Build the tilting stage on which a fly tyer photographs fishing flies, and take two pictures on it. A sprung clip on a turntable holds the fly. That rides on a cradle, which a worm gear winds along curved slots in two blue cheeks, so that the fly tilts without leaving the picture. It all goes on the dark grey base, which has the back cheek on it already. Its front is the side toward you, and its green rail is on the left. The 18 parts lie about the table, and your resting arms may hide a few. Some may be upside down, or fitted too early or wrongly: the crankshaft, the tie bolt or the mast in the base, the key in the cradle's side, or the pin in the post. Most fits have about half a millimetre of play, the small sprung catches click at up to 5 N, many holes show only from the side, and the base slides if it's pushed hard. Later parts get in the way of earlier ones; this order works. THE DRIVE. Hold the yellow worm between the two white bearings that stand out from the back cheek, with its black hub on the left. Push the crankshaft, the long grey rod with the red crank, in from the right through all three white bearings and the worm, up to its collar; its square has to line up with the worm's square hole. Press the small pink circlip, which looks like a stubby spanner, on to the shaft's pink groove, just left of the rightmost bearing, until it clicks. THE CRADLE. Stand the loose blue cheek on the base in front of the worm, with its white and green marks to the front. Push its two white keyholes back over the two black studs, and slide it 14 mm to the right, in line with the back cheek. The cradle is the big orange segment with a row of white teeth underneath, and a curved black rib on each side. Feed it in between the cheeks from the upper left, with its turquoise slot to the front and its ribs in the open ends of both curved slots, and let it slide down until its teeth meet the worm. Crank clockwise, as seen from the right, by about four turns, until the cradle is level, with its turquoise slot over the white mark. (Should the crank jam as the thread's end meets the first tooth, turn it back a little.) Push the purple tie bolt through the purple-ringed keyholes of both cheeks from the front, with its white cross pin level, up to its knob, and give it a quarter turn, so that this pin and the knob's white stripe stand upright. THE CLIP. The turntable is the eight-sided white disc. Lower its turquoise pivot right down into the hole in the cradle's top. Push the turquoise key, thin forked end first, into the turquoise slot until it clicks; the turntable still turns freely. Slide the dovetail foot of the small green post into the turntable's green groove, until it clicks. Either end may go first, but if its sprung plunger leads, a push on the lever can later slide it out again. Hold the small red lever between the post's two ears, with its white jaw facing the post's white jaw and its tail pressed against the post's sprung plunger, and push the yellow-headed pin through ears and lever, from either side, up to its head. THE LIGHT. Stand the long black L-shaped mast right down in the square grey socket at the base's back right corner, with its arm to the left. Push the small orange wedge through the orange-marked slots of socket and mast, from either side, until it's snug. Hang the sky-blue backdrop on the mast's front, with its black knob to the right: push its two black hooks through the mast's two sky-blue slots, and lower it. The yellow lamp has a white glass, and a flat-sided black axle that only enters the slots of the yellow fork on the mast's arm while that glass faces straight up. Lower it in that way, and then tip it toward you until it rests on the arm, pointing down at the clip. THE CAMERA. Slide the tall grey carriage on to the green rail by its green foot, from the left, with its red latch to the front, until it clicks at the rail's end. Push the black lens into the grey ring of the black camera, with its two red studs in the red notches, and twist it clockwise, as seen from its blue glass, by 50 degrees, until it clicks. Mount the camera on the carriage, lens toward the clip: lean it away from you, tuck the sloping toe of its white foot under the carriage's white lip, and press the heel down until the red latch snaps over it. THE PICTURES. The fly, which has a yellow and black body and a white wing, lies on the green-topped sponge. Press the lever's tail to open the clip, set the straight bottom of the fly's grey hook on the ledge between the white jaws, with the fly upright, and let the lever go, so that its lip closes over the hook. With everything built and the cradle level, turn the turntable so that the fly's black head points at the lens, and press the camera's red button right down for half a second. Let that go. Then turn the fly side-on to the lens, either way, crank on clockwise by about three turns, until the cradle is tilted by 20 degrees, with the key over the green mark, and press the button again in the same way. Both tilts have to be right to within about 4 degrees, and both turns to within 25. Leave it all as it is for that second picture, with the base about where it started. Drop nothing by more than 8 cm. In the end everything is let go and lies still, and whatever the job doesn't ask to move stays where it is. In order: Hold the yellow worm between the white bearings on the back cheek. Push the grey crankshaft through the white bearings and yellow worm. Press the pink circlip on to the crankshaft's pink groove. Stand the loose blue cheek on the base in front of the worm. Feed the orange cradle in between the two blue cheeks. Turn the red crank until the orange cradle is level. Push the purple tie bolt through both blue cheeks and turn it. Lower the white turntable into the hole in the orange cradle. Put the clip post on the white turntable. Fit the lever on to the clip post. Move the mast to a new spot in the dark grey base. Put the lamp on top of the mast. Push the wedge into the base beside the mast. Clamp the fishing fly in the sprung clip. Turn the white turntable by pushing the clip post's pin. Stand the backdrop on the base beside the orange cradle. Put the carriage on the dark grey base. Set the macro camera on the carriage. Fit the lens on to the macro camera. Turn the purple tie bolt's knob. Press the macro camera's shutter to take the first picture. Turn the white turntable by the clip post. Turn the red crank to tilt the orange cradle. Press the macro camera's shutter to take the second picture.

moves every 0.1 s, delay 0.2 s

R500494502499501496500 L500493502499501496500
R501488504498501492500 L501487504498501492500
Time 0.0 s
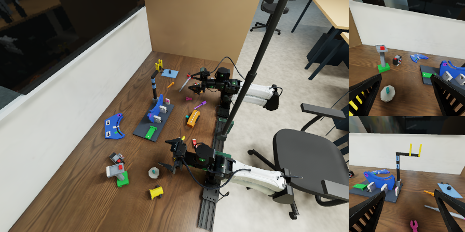C551 R523649434403508523523493597096 L488652320405511529527487595095

R501478506497502488488 L502474506497502489489
R501467508497503488488 L501462508497502489489
R500466507496503486473 L500459507496501488473
R500467507496503485478 L500461506496501487478
R500466508496503485469 L499461506495501487469
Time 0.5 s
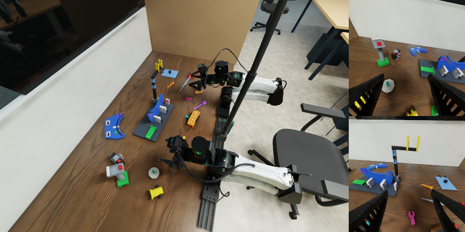C551 R524645437409531526525494597073 L490648323411534530527487595074

R500465509496503485479 L499461506495501487479
R500465509496503484469 L499461508494501487469
R499466508496503484478 L499460508494501487478
R498466508495503485477 L498460507493501487476
R498466510495503485486 L497460507492501488485
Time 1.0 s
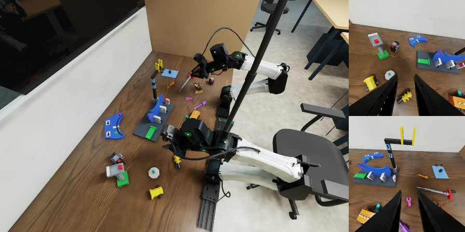C551 R526636439424560525528495596022 L491636326425560527527490596023

R498466511495503485495 L497461508492502488494
R498466510495503485500 L497460508491502488500
R498467509495503486500 L497461508492502489500
R497468509495503487500 L496463508492502491500
R497472509497502491500 L496469507494502494500
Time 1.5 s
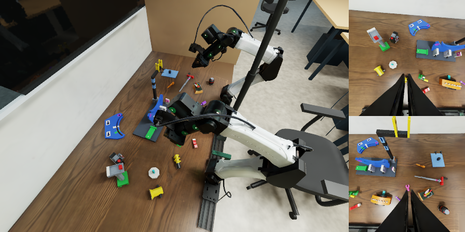C551 R527626442448583520531497595006 L492624328446582518528497596006

R497475508498502495500 L496472506495501497500
R499484505 L497481503
R498490503 L496488502
R499494502 L497492500
R500495502 L498493500
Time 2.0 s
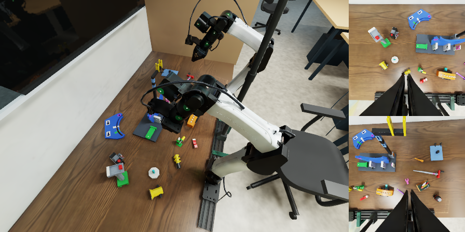C551 R527619444458589517533497594006 L491617331454588513530501595006

R500496502 L498493500
R500495502 L499494500
R500496501 L499495500
R500498500 L499497500
hold
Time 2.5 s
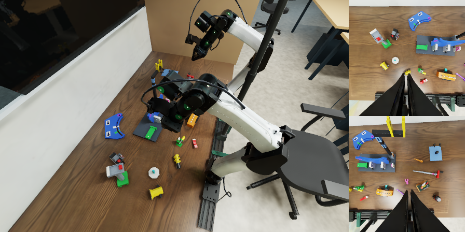C551 R527618444457588518533497594006 L491615331453587513530502595006

hold
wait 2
L503510498498503500500
L506521495496507499500
L510534492493512499500
L513540491491517500500
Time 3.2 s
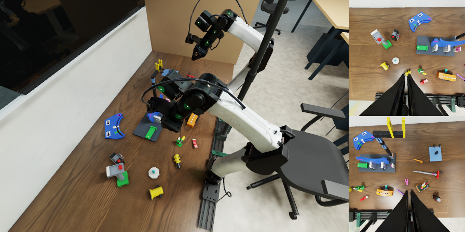C551 R527618444457588518533497594006 L491617330453588512531503595006

L511530493493515500500
L512531492493516500509
L511535492492518500509
L511529492493515499505
L511530492493517499507
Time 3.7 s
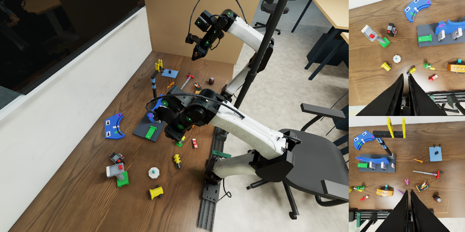C551 R527618444457588518533497594006 L495631327456589511548513587014

L512534492493519499507
L511529493494515499500
L512530493494517499507
L513534493494519499507
L513529493495515498500
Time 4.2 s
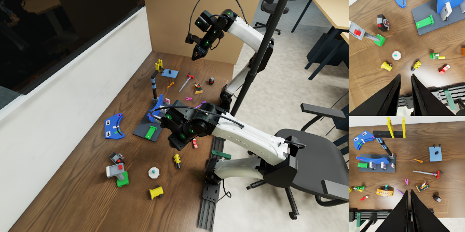C551 R527618444457588518533497594006 L499642325459590510563521575024

L513530493495517499507
L514534492495519499507
L513530493496516498500
L513531494495518498500
L513535494495520499500
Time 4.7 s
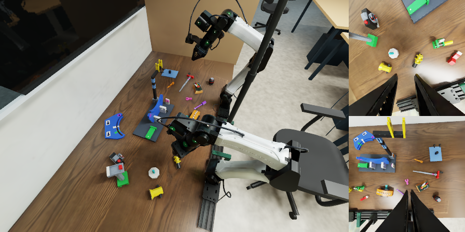C551 R527618444457588518533497594006 L505654321463592509577525559033

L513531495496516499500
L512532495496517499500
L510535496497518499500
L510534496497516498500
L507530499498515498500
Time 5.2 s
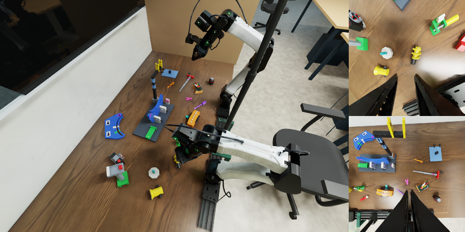C551 R527618444457588518533497594006 L508665318465593509587528541033

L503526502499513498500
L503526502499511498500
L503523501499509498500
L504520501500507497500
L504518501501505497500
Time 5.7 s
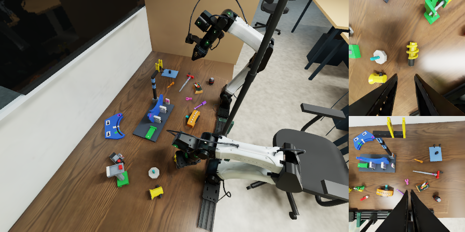C551 R527618444457588518533497594006 L508674318466593511592530526033

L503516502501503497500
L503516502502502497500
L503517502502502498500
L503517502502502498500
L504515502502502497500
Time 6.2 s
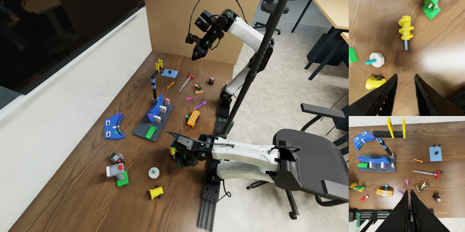C551 R527618444457588518533497594006 L507678318466594511592530523033

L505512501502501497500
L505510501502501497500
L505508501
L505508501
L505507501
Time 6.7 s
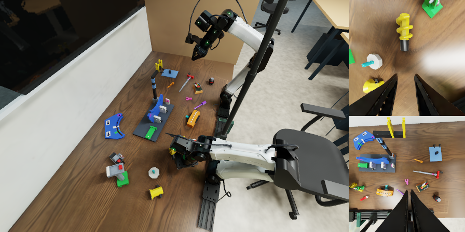C551 R527618444457588518533497594006 L507680319467594511593530522033

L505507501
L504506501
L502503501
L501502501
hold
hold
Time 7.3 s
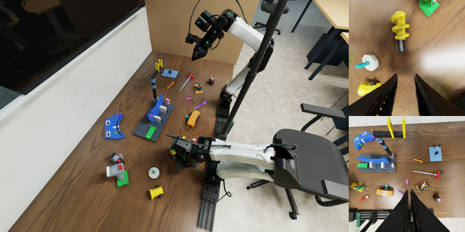C551 R527618444457588518533497594006 L508681319469594513594527522033

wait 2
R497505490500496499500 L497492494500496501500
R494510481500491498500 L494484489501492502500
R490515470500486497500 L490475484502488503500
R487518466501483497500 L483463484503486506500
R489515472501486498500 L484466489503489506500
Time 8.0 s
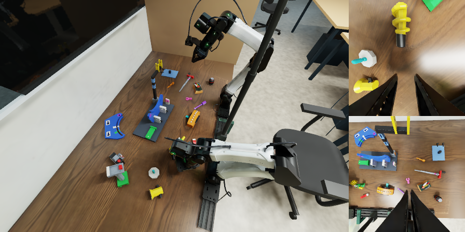C551 R526621439458590513525498597006 L508680315471595510592525530033

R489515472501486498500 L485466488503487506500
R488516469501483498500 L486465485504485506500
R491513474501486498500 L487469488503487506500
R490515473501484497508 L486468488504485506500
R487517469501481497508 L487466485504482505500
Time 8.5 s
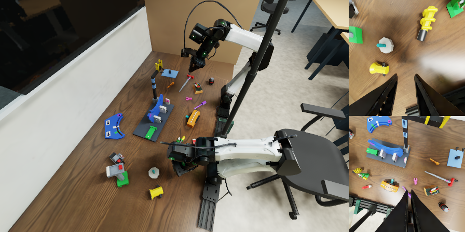C551 R523629427460591504504498600006 L503669308463593506583529547033

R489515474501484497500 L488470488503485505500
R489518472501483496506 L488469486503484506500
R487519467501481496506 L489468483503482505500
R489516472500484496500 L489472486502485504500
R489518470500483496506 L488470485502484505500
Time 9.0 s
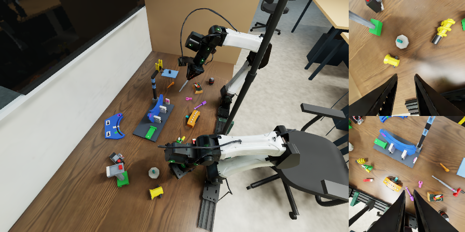C551 R519634416462593497483497599019 L499659302457590502570532564033

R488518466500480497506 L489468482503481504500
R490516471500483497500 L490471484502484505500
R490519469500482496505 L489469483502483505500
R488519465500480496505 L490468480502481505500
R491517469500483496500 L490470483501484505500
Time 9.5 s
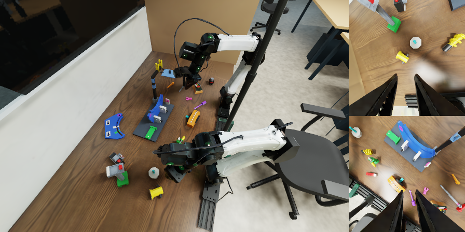C551 R516640406467594490464497593027 L495651297454589497555531577034

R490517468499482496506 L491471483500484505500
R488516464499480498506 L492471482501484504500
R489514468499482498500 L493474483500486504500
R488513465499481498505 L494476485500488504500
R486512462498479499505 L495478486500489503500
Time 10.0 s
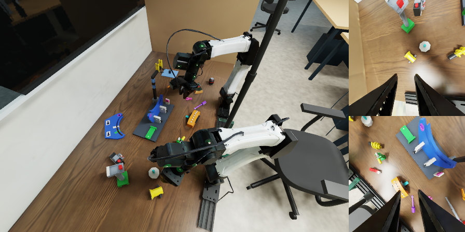C551 R513648395477596484444500583034 L491641291451586490538532587034

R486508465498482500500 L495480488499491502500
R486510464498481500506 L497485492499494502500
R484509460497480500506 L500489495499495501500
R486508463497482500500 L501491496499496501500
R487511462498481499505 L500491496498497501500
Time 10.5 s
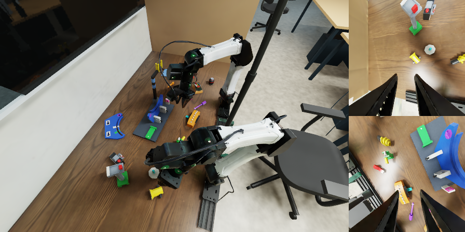C551 R509653384484596479428503569044 L489638288450586488532531590034

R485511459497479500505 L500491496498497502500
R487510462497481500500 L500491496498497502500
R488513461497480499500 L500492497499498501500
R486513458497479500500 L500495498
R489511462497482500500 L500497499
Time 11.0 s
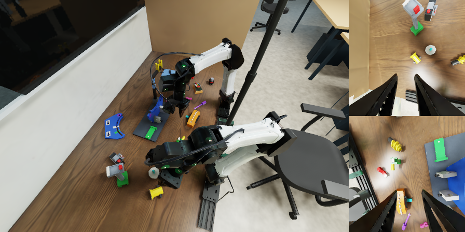C551 R505659373492597475415507552048 L489636288450585486530532590034

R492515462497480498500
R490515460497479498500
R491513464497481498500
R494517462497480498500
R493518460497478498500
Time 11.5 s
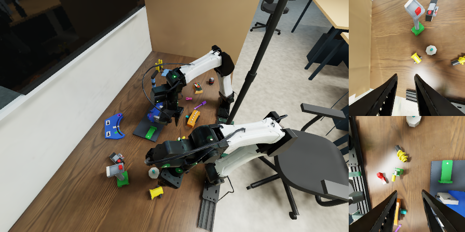C551 R500665361500596472406509532048 L489635288450585486529532590034

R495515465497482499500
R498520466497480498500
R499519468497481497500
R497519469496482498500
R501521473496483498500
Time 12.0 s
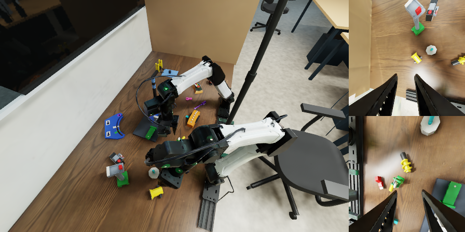C551 R497671351509596472401512511048 L489635287450585486529532590034

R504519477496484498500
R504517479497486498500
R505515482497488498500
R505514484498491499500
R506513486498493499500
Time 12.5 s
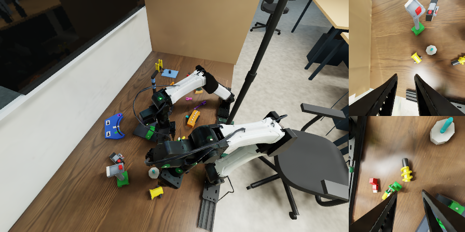C551 R496677346515595472401515495048 L489635287450585486529532590034

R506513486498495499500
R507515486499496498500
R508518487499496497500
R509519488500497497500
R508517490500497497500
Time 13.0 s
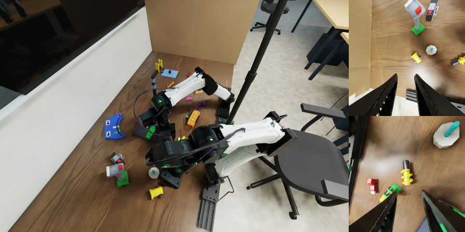C551 R497678344516594471401514492048 L490635287450585486529532590034

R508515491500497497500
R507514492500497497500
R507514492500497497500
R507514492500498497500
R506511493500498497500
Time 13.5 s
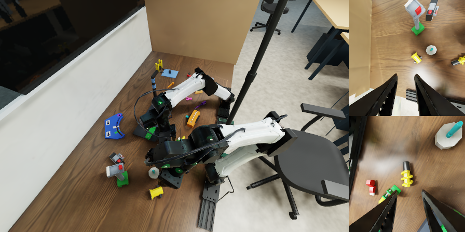C551 R497679344516594471401514491048 L490635287450585486529532590034

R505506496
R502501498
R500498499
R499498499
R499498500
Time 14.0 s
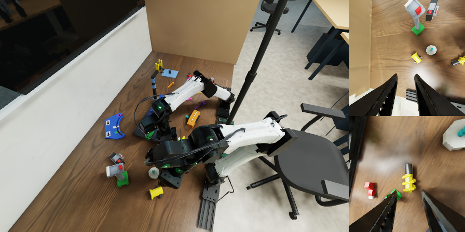C551 R499683342519594472402517489048 L490635287450585486529532590034

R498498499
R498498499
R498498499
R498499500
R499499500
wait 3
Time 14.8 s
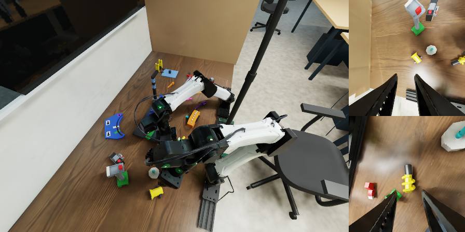C551 R498682341519594471402516489048 L490635287450585486529532590034

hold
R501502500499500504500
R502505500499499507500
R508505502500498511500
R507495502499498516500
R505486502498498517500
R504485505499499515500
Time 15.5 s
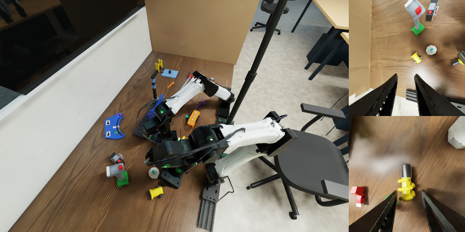C551 R499690340512594469401508487048 L490635287450585486529532590034

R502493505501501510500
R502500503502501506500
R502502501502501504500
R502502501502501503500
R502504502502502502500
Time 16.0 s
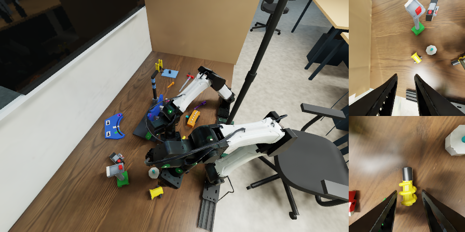C551 R499691339502594467401496484048 L490635287450585486529532590034

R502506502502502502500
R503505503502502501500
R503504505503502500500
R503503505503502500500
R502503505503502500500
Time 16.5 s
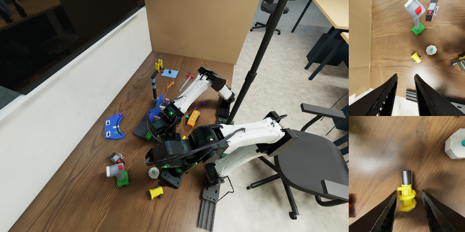C551 R499692338500594466402494484048 L490635287450585486529532590034

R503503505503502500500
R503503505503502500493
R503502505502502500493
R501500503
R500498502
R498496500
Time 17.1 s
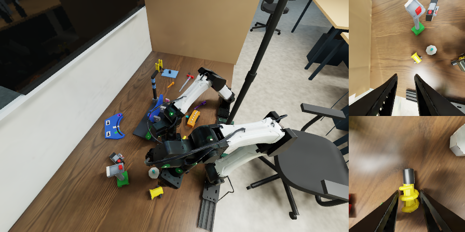C551 R500693339501595469401496485042 L490635287450585486529532590034

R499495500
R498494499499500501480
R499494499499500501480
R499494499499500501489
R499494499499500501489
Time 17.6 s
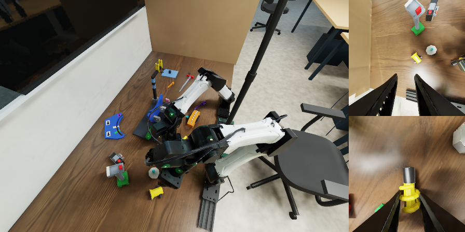C551 R500694340500595469401496485034 L490635287450585486529532590034

R499495499499500501489
R499488499
R499482499
R499475499
R497468497
R494467495498500503490
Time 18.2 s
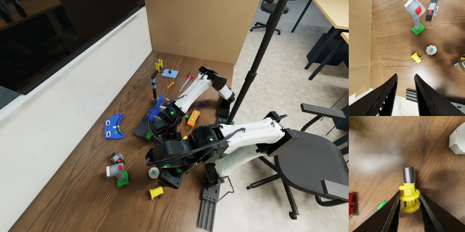C551 R501691340501595470401496485034 L490635287450585486529532590034

R493469495497500503490
R494480495498500503490
R495488496
R496493497
R496494497
